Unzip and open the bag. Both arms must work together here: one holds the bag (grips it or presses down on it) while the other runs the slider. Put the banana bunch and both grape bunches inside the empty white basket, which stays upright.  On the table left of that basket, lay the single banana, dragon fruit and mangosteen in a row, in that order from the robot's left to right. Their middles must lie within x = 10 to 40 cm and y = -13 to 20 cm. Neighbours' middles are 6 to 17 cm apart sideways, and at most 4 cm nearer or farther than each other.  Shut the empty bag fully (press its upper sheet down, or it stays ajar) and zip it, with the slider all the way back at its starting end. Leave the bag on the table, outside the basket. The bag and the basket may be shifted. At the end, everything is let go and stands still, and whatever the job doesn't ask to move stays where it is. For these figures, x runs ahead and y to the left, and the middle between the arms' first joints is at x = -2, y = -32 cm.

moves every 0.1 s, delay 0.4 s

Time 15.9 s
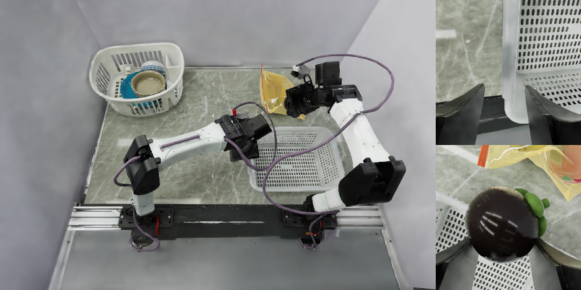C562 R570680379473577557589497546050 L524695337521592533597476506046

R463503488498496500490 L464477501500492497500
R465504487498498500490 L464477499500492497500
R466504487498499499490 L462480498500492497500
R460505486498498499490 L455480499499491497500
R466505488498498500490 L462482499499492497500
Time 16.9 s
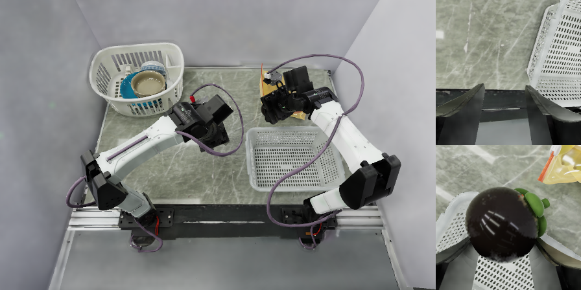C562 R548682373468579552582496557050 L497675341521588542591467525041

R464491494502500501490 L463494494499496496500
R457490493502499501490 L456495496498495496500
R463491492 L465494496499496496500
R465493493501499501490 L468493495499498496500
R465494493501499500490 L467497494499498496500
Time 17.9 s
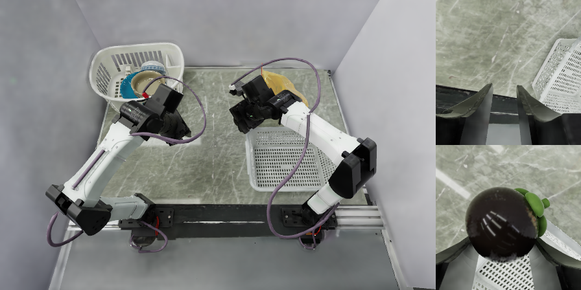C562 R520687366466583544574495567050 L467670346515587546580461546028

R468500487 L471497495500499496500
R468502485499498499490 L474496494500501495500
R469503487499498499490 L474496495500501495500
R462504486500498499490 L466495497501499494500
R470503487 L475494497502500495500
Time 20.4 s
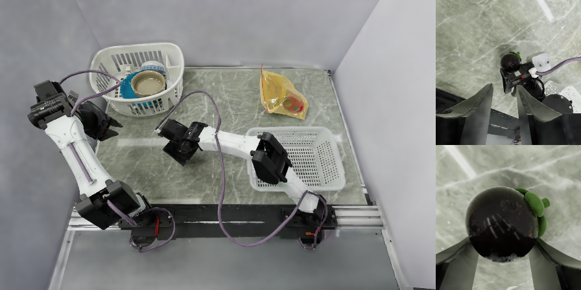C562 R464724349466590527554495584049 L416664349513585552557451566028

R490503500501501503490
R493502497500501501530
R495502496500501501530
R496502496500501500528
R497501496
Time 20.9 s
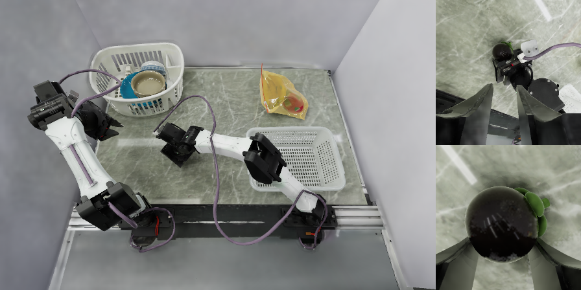C562 R460729351463588528554496584049 L417664349513584553557450565028

R498501496
R498500496
R498500497
R499501497
R501501498
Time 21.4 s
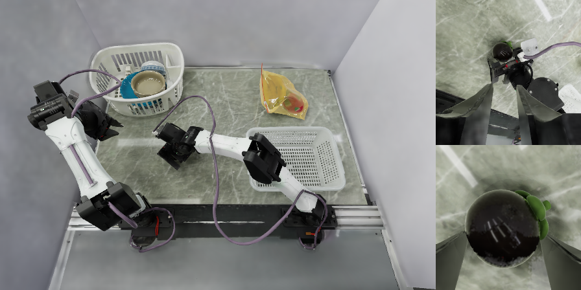C562 R459730351462588529555496583078 L417664349513584553557450565028

R506487496501500501500
R511472493502499503500
R514463491503499504500
R518450490504499506500
R516436494506500510500
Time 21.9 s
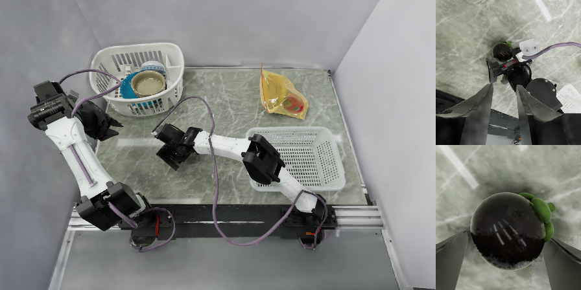C562 R458730351462588529556496583078 L417664349513584553557450565028

R513433498507500512500
R516435510508504509500
R520442519508508505500
R527452524508512500500
R534456528507514496500
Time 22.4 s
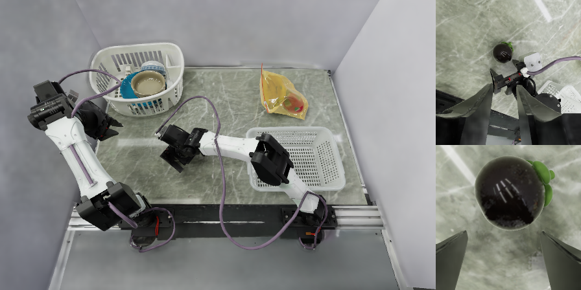C562 R465721347461587530555496583078 L416664349513584553557450565028

R538450535507516496500
R539445539508517497500
R533452531506513499500
R535456527506513498500
R538457526506513497500
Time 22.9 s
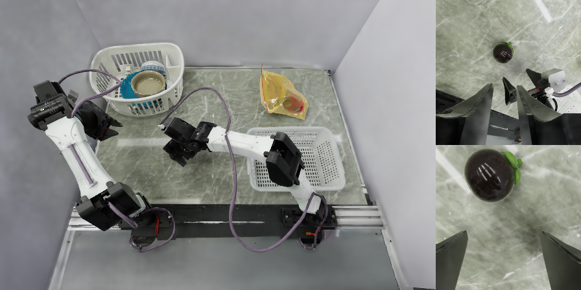C562 R470710351465585539562490578078 L416664349512584553557450565028

R540451529507514496500
R533456526506512498500
R537460527506513497500
R542469527505514495500
R546471529505515493500
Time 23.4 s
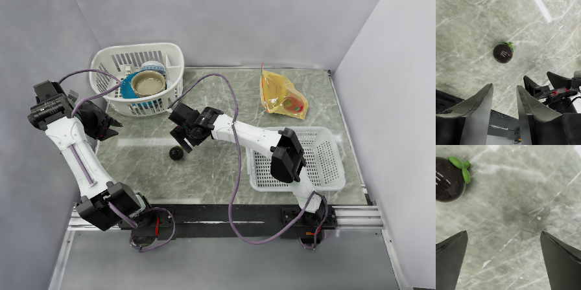C562 R479701361477585548572482567078 L416664349512584553557450565028

R549472533506516493462
R551477534506517492462
R552486532505517490473
R553492531505517489500
R552494531505517490500
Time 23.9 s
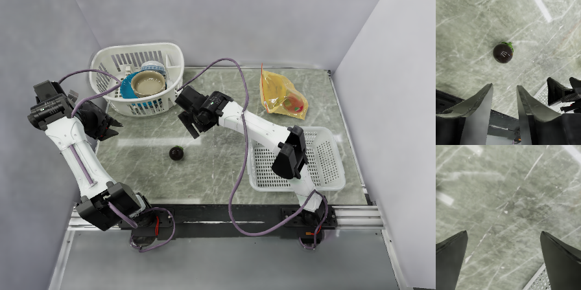C562 R490689371486582556580476555067 L416664349512584553557450565028

R553495531505517490500
R553496531505517491500
R553498531506516491500
R553499530506516491500
R542499522505512492500
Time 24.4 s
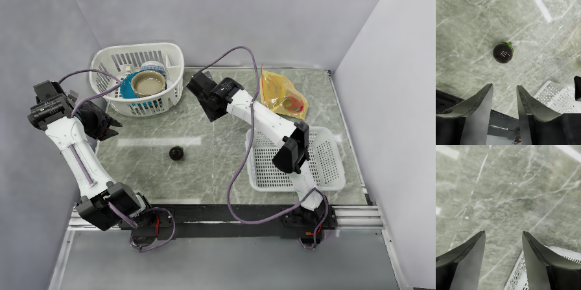C562 R503687381503580560586467540040 L416664349512584553557450565028

R542501521504513492500
R543503523504513492500
R546505525504514491500
R543504522504513492500
R539503519504512493500
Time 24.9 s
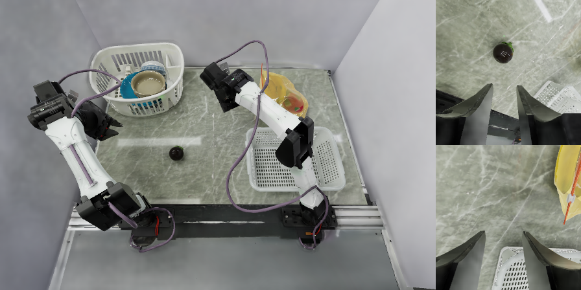C562 R519686391520575563588458522040 L416664349512584553557450565028

R533501516504510493500
R530501514503509494500
R529503514503508494500
R527501513503508495500
R524498511504507496500
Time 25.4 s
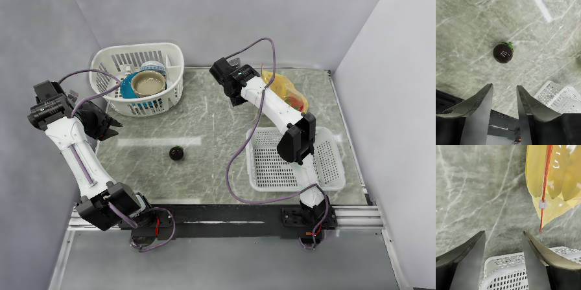C562 R530688398532572562588453510040 L416664349512584553557450565028

R522497510503506496500
R520498509503506496500
R520499509502506496500
R521498510503506496500
R519496508503505497500
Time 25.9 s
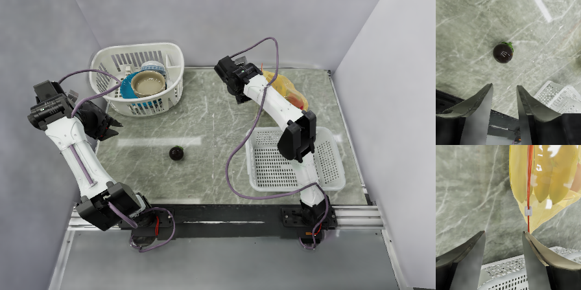C562 R535689401538570561586450504040 L416664349512584553557450565028

R516492506503504497500
R514492505503504498500
R512492504503503498500
R512492504503503498500
R512492504503503498500
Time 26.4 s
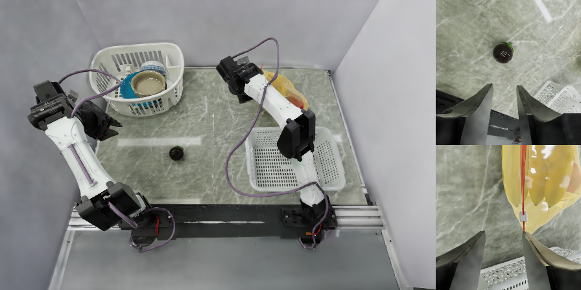C562 R538691403541569559585448501040 L416664349512584553557450565028

R511493504503503498500
R508494503502502499500
R504495501
R501496500
R499496499
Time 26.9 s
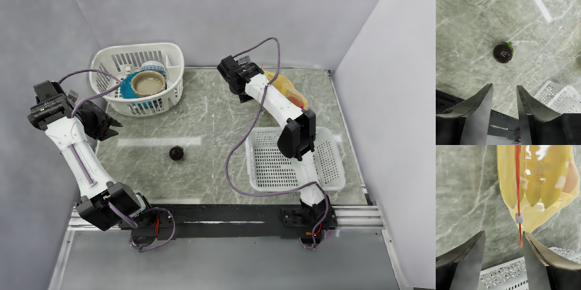C562 R540690404544568559584446499040 L416664349512584553557450565028

R499496499
R499497499
R499497499
R499497499
R499497499
R499497499
R499497499
R499497499
R499497499
R499497499
R500497499
R500497499
R500498499
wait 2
R500503500
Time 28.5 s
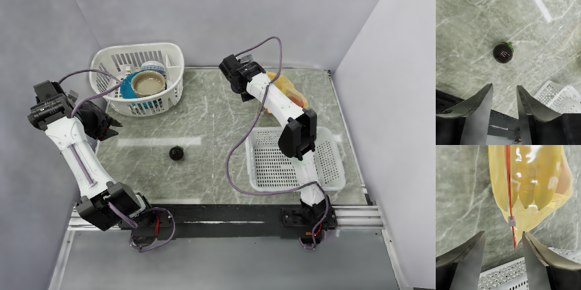C562 R541689404545567559584446497040 L416664349512584553557450565028

R500503500
R507513509
R514523517
R516526519
R518526522499499500500
R514522523
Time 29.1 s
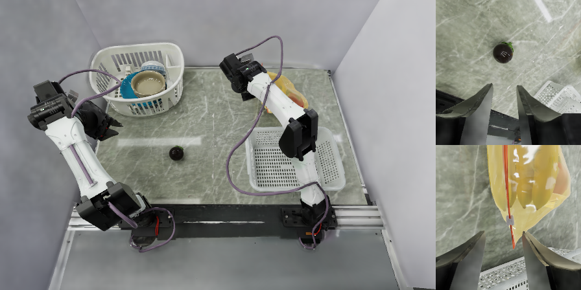C562 R541689404544567560584447497040 L416664349512584553557450565028

R509522522500497501500
R507523520500497501500
R504519515
R502518509498498500500
R500515505497498500460
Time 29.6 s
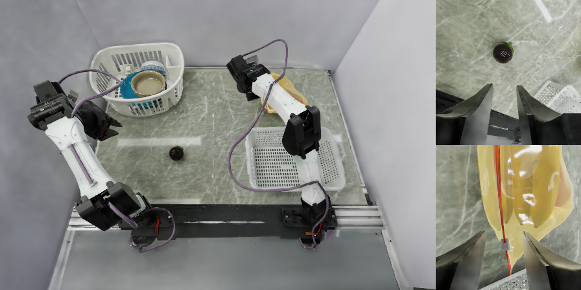C562 R548696411546566560584446496040 L416664349512584553557450565028

R499515503497498500460
R500515502497499500475
R500515502496499500500
R501515501496499500500
R501514500496499499500
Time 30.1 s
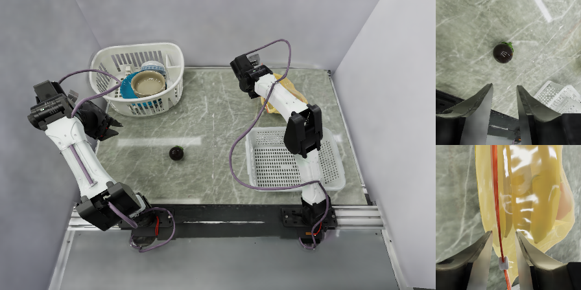C562 R549697414545565562584446496000 L416664349512584553557450565028

R501513500497500499500
R501512500
R488508495498498499500
R476505489498495499500
R464503484498493499500
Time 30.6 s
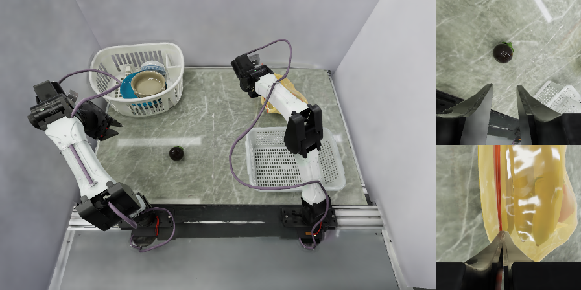C562 R549698414543566561585447497000 L416664349512584553557450565028

R457500480498491499500
R452496476499490499500
R452491475500490500500
R462488480501493501500
R464488480502493501500
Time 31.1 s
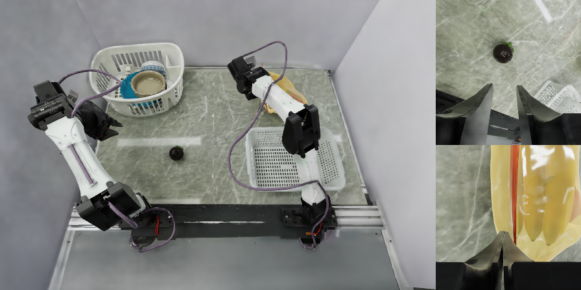C562 R543701412541567562584446503000 L416664349512584553557450565028

R463487479502493502500
R463487479503493502500
R460487474503491502500
R459487472503491502500
R463487472503491502500
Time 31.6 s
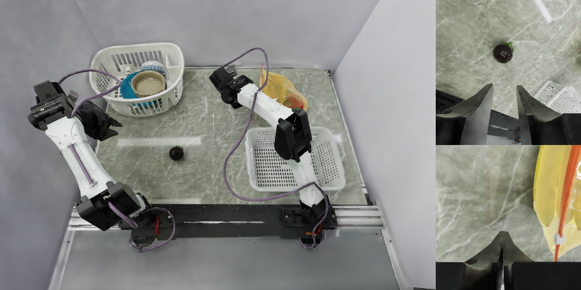C562 R528702405534568565582445515000 L416664349512584553557450565028

R464486471503491503500
R464485469503490503500
R466482471503491504500
R464478469504490505500
R464475468504489505500
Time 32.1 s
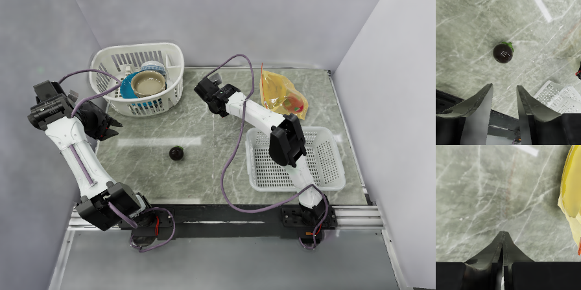C562 R513704395525568569579444526000 L416664349512584553557450565028

R469475470504490505500
R471472471504490506500
R475470475505491506500
R478468478505492507500
R484467484505494507500
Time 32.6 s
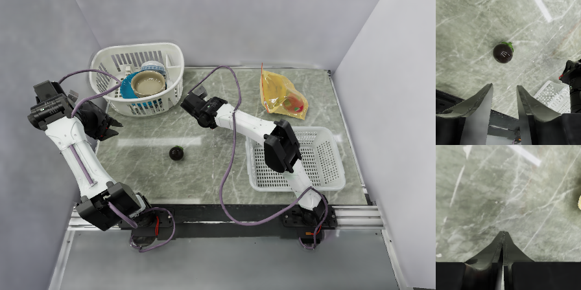C562 R501707384517569570574444537000 L416664349512584553557450565028

R485468486505495507500
R487469487504495507500
R487470487504495506500
R488470486504495506500
R488469487504496506500
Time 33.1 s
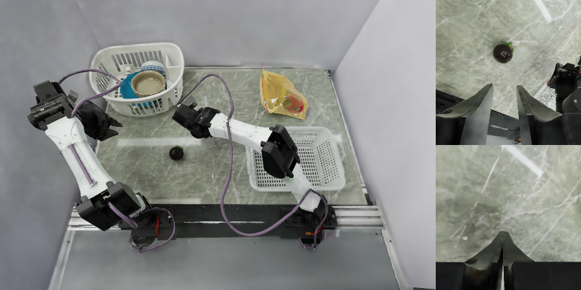C562 R495707378511569572570444544000 L416664349512584553557450565028

R488469487504496506500
R489469488504496507500
R489468489504496507500
R491469491504497507500
R493468493504498507500
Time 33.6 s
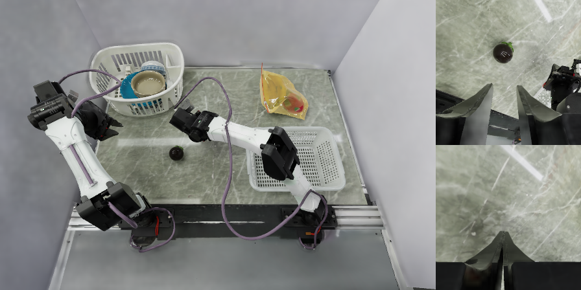C562 R492707375508569572568444546000 L416664349512584553557450565028

R494469494504498506500
R495469494504499506500
R495469494504499506500
R495469495504499506500
R496470495503499506500
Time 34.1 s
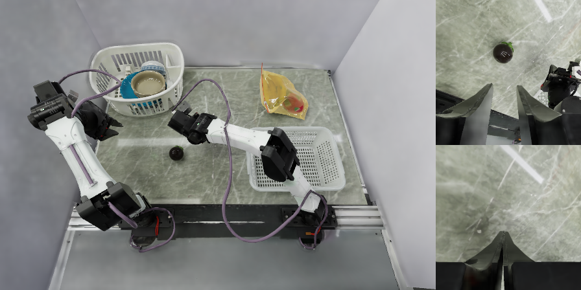C562 R490707373506569572568444548000 L416664349512584553557450565028

R498476497503499505500
R500486500502500503500
R501497501
R500506501
R500508501
R500508501
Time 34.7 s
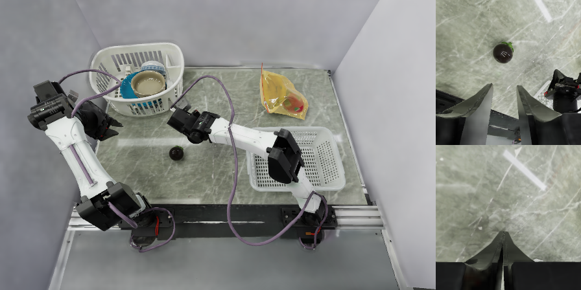C562 R489698372500567575570447547000 L416664349512584553557450565028

R500507501
R500507501
R500507501
R500507501
R500507501
R500506501
R500505501
R500503501
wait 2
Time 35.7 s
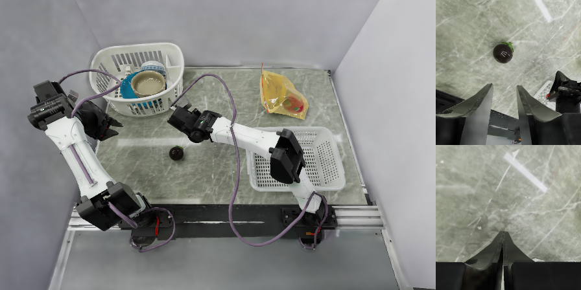C562 R489698372501567575570447547000 L416664349512584553557450565028

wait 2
R513496509500505500540
R526494517500509500540
R537491523500513500532
R535492520500511500500
R539489519500513499500
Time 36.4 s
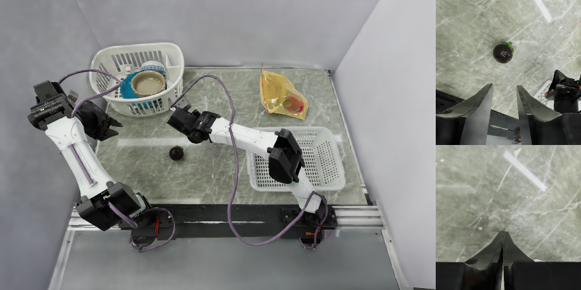C562 R489699372501567574570446547007 L416664349512584553557450565028

R540486517500513500500
R544482519500514501500
R536481514500511501500
R539478516501512501500
R539475516502513502500
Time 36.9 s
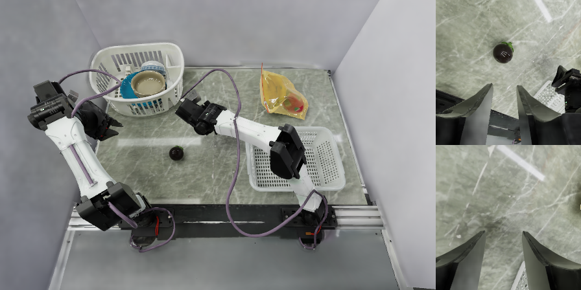C562 R499700380511567573574445538040 L416664349512584553557450565028

R543472519502514503500
R535472515502512503500
R537469517503513503500
R536466518504513504500
R540467520504514504500
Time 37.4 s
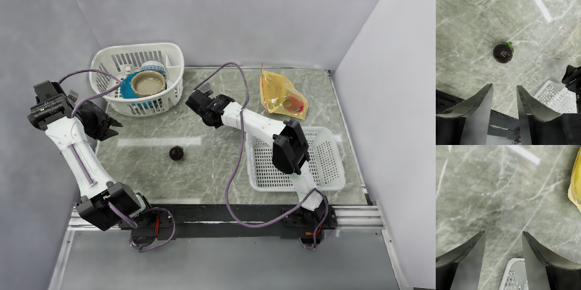C562 R511700387523568570578444529040 L416664349512584553557450565028

R533472515503511503500
R536474516503512502500
R536475516502512502500
R540475520502514502500
R533480516502512501500
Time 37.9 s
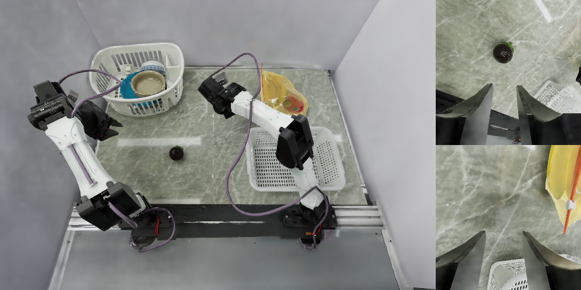C562 R525696395532568566582445516040 L416664349512584553557450565028

R533492516500511500500
R529503513498509499500
R526505514498507499500
R520502512499506500500
R517501511500504500500
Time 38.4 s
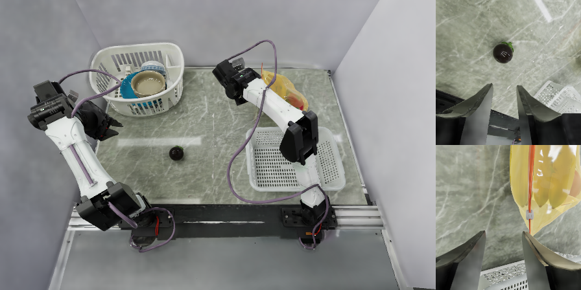C562 R537689402540566564585447502040 L416664349512584553557450565028

R512500510
R509502510
R508504510
R508506509
R508509507
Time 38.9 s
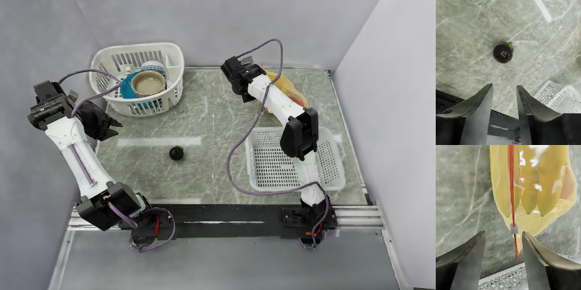C562 R543693406544567560584446498040 L416664349512584553557450565028

R508511506
R508512506
R507511505
R505508504
R504506502
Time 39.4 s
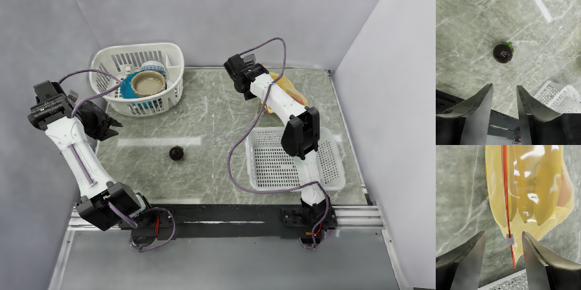C562 R545693409544565561584446497040 L416664349512584553557450565028

R503505500
R503505500
R503504500
R502504500
R502504499
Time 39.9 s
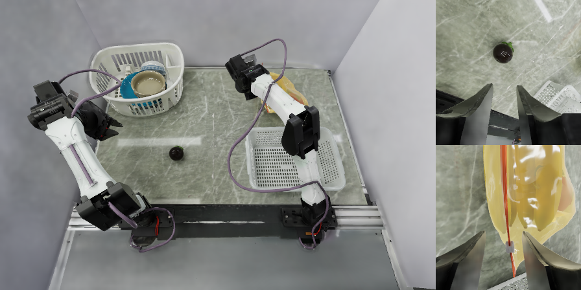C562 R546695411545565561584446497040 L416664349512584553557450565028

R500504499
R499503499
hold
hold
hold
hold
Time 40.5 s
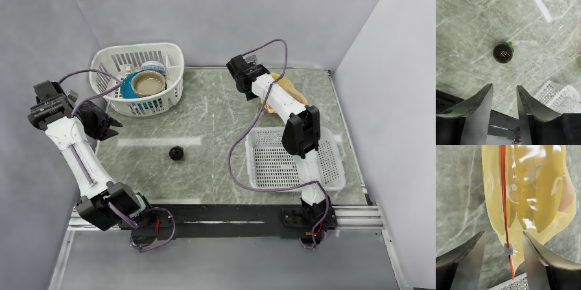C562 R547696411545566560584446498040 L416664349512584553557450565028

hold
R503503504
R505506507
R506509510
R505508509
R504508508
R502507507
R502507507
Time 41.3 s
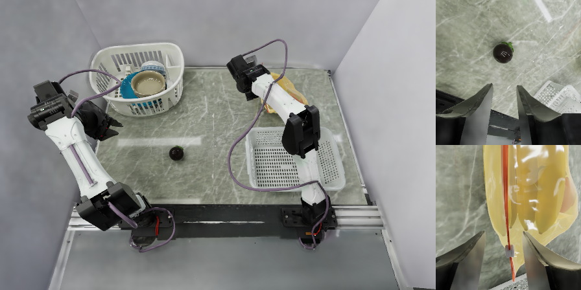C562 R547697412544567560584446498040 L416664349512584553557450565028

R503507508
R504508508
R504507507
R502505505
R501503503
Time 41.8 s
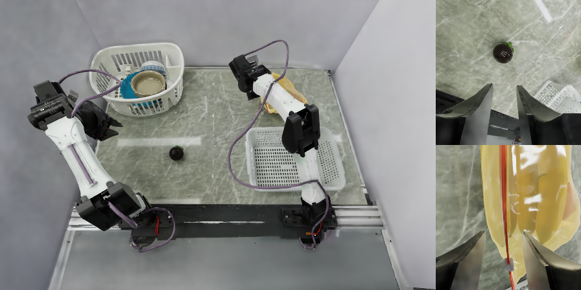C562 R549700414544567560584446498040 L416664349513584553557450565028

R500502502501500501460
R500501501500500501460
R500501501500500501475
hold
hold
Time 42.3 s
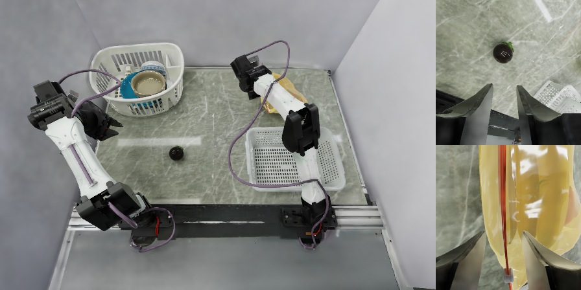C562 R550701416544567560584446498025 L416664349512584553557450565028

hold
hold
hold
hold
hold
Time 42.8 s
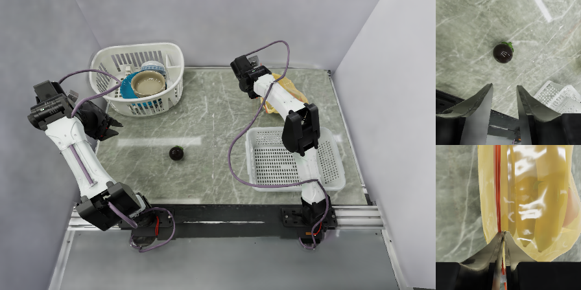C562 R550701416545566560584445498003 L416664349513584553557450565028

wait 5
R498497500
R496492499
R494492499
R491492498
R489491497
R487491496
R488491496
R489491496
R490492496
R490492496
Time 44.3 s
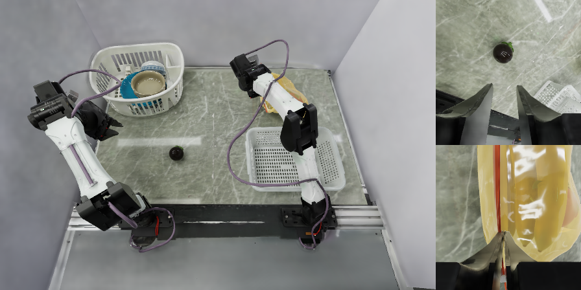C562 R550701416545567559584445498003 L416664349513584553557450565028

R490492496
R490492496
R490493496
R493494498
R498495501
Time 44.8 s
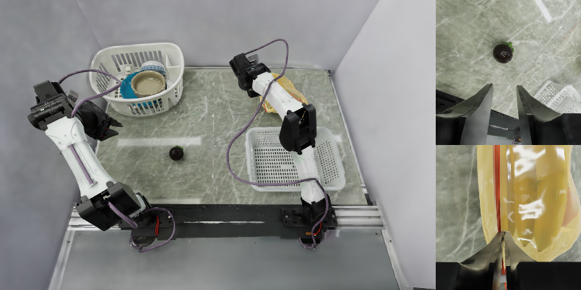C562 R549700416545567558584446497003 L416664349513584553557450565028

R502495503
R504496504
R504496504
R504496503
R503496503
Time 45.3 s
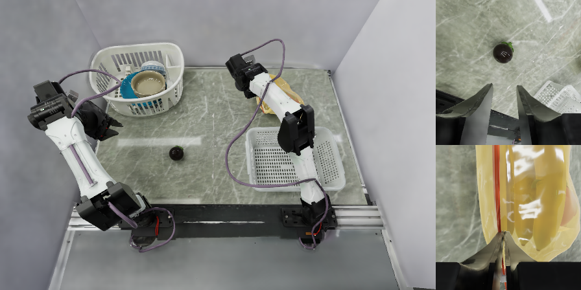C562 R546700414543568559584446500003 L416664349513584553557450565028

R502496502
R502497502
R502497502
R502497502
R502497502
R502497502
R502497502
R502497501
R502498500
R503498500
R503498500
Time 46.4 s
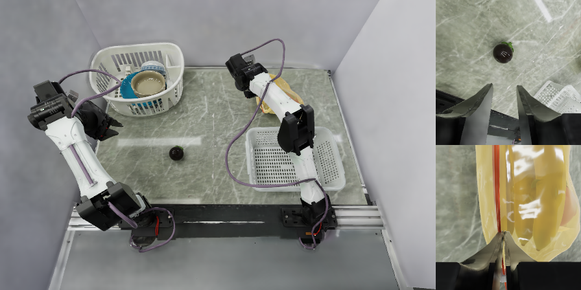C562 R545700415543568559585447499003 L416664349513584553557450565028

R502498500
R502498500
R502498499
R502498499
R491499494501497499498
R481500489501494499498
R469500483501491499498
R459497477500488500498
R449496473499486501498
R445495471499485502498
R456494476499488503498
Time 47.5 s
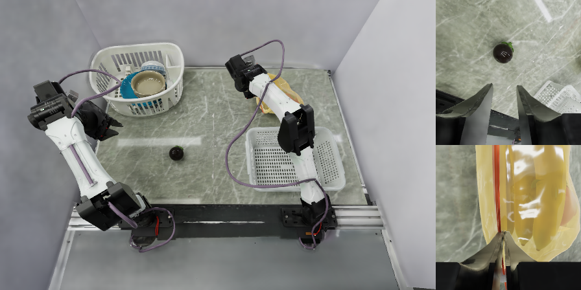C562 R545701415544566561584445499003 L416664349513584553557450565028

R460494475499489503498
R462494474499489504498
R464494474499489504498
R460494470499488504498
R455494467499486504498
